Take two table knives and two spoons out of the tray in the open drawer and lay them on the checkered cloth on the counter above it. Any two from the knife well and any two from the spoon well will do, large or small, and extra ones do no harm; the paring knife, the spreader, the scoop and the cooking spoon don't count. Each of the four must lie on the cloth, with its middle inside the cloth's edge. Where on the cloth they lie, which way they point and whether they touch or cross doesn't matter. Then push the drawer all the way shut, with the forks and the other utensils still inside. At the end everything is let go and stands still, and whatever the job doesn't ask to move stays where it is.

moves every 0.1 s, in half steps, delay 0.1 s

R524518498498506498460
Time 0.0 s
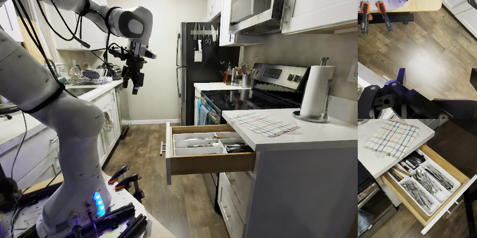C520 R439541454470595500434479572088e400463350

R548536499498514496460
R571554497497520492460
R561546496497516494460
R565548496495518491465
R571548497495520489475
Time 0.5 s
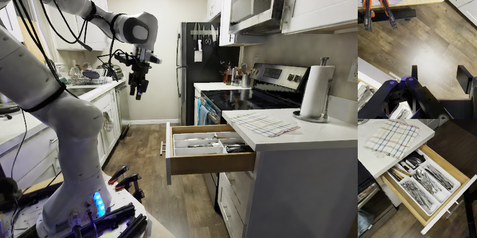C520 R447548453472596501439481577048e401462353

R581554498495522489484
R563542496497518492493
R565546496497518492500
R571548497495520489500
R579554496495522489500
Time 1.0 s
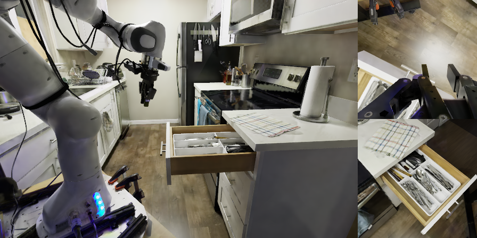C520 R459557453477597503447485583032e404461358

R563542496495518491500
R565546496495518491500
R571548497495520491500
R581556494495522489500
R563544494497518492500
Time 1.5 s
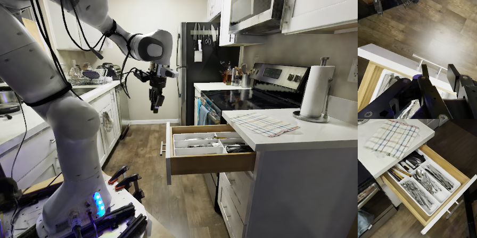C520 R471566452481598503456489589032e409459365

R565546494495518491500
R571548495495520491500
R581554496495522489500
R563542496497518492500
R567546496495518491500
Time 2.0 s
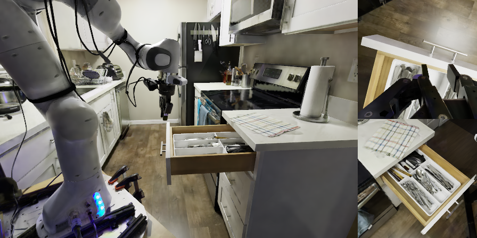C520 R482575452486599504466492594032e415459371

R573548497495520491500
R583552498495522489500
R566540500495518493500
R570542501495518493500
R578544504495520491500
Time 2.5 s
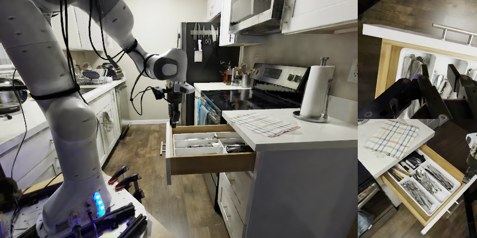C520 R492584450490599503476495597032e423459378

R588552503495522489500
R570540503497516492500
R570546503495518493500
R576550503495520491500
R584556502495524489500
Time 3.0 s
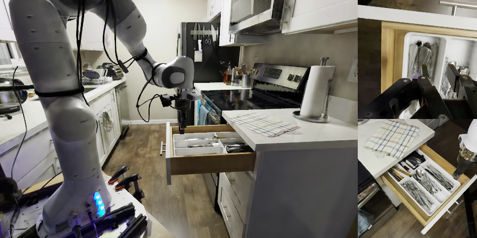C520 R503592450495600502486498599032e431461384

R568544503497518492500
R564554502497514494500
R564562504496512496500
R564568504496512496500
R556556505498510496500
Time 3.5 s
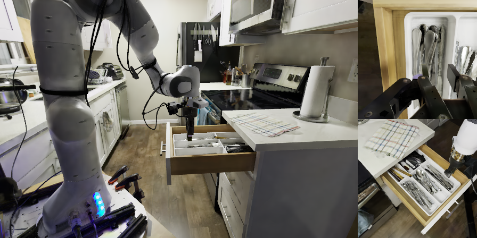C520 R513603449498600501495499600032e441464391

R546554504498506496500
R536548505
R530544505
R528538505
R526532505
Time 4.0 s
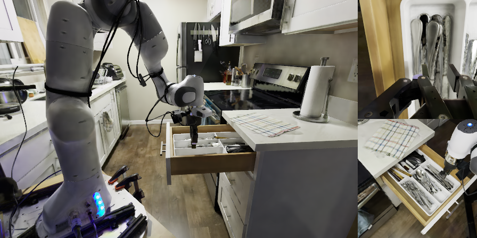C520 R517612450499600500497500600032e448468396

R526524503
R524520502
R524518502
R522518502
R522520502
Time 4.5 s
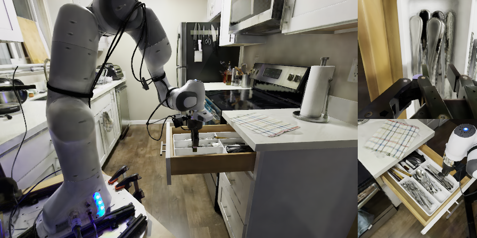C520 R518617450499600500497500600032e452470398

R520514502
R520508502
R518502502
R518500500
R516498500
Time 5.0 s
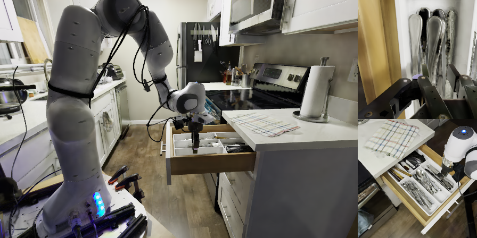C520 R518619450499600500498500600032e453471399

R516500500
R514500499
R510500501
R504502500
hold
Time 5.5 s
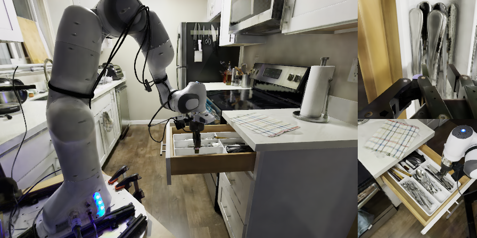C520 R520618450500600500498500600032e454472399

hold
hold
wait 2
R498524500
R498548500
R498556500
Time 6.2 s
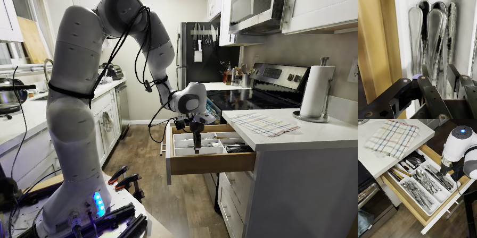C520 R521620450500600500498500600032e455473400

R498552500
R500540502
R502526504
R502518504
R502516504
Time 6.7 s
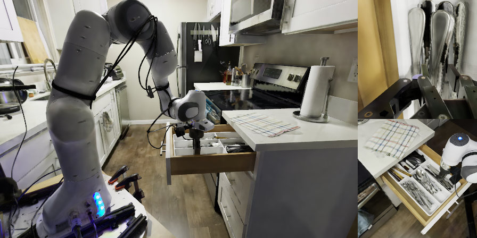C520 R520628450500600500498500600032e459476403

R500516502
R500516502
R498516500500500500495
R498516500500500500495
R498518502500500500491
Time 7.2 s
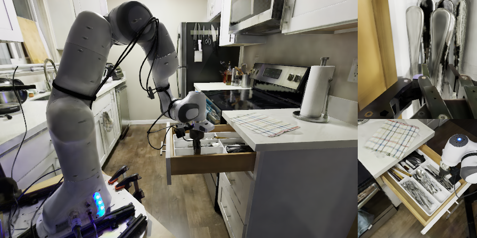C520 R521629450500600500498500600027e459477403

R494520503500500502495
R493520505500500502475
R491520507500498502479
R491522507500498502481
R489522509500498502485
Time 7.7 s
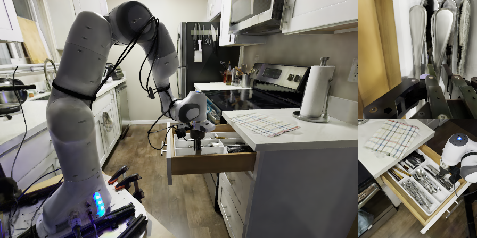C520 R522629449501600500499500600015e459477403

R489522509500498502485
R489522509500498502485
R489520509
R489520509
R489522509
R489520509
R489506509
R489490509
R489468509
R489446509
R489404507
R488368503
R486342499
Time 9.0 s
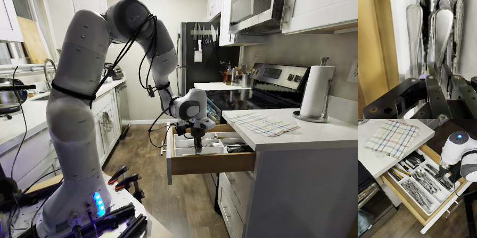C520 R522622451501600500498500600015e456474401

R482330496
R478372494
R477420492
R477462490
R475488490
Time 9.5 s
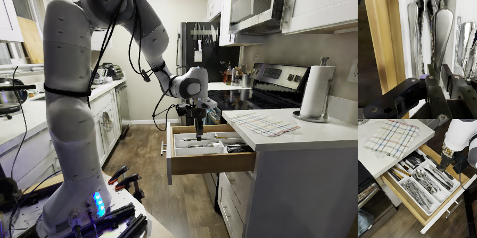C520 R523601451502600500498500600015e446466394

R475494490
R479492492
R482490496
R486488499
R490488499
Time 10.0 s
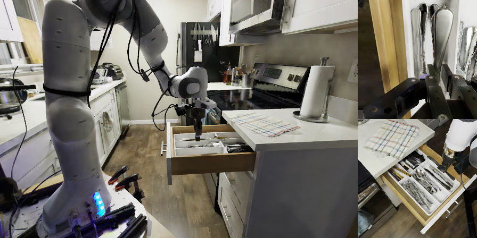C520 R521602450500600499498501600015e445466393

R494492499
hold
hold
hold
R502504500
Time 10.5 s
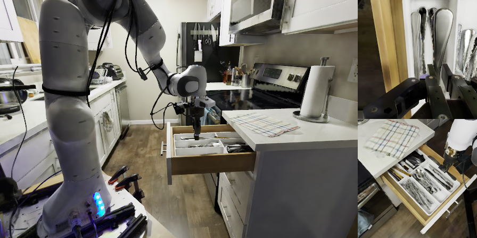C520 R520600450500600500498500600015e444465392

R502504502
R502504502
R504502502
R504502502
R504502502
R504502502
R504502502
R504502502
R504502502
R504502502
R504502502
R522460502500498498490
R540418504500494496490
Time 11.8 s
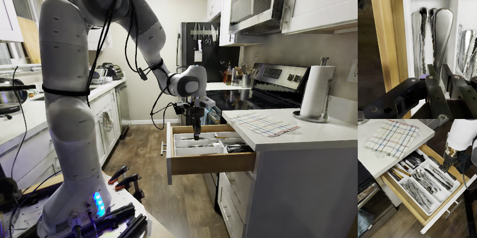C520 R520600450500600500497500600015e443465391

R558380502500490496490
R565356496501488494490
R583364494501486494490
R599382490501484492490
R605424490499486494490
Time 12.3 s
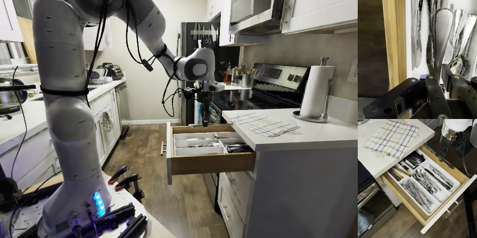C520 R534578452504600502490498599015e442464389

R605460490499486494490
R605488494496486496490
R579504498496490498490
R580508502496490498490
R586508502496490498490
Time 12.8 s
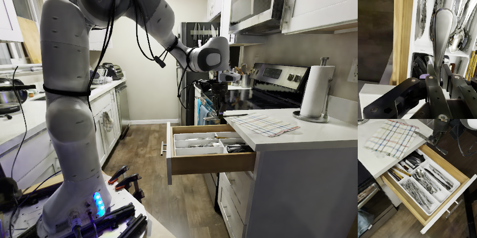C520 R550573450508600503482498598015e448466391

R598504502498490498490
R578502500498492498490
R583504498498492498490
R588504501500490498490
R598502502500490498490
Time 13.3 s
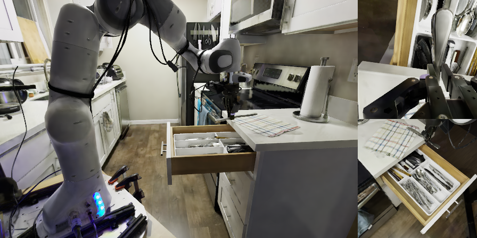C520 R565574450511599504476499597015e457472395

R580502502500492498490
R584504502500492498490
R588504503500492498490
R598502504500490498490
R580502502500492498490
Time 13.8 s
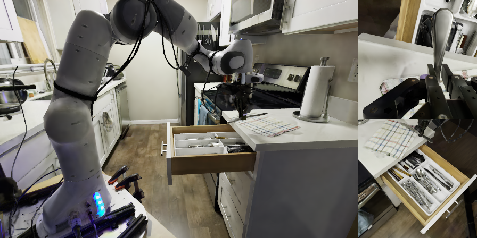C520 R579574450513599505470500595015e465478397

R586504502500492498490
R590504503500492498490
R602502504502490496490
R584502504502492498490
R588506503502492496490
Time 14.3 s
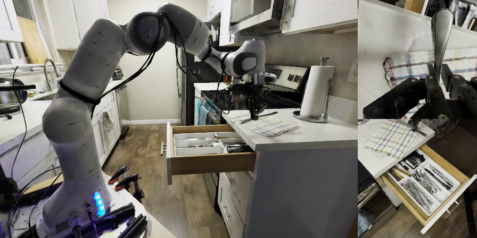C520 R593575450515599505464500593015e475488399

R592508503502490496490
R598508506502488496490
R584506504502490496490
R568522503504494498490
R552532503
